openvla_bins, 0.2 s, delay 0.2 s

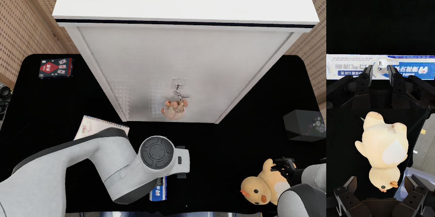R 369 236 598, -1 36 93, 31 89 -34, 85. L -13 212 701, 0 37 93, 0 93 -37, 30. Camera 800, 1 -37 -93

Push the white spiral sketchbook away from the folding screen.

128 128 128 128 128 128 254 126 117 99 128 129 129 91
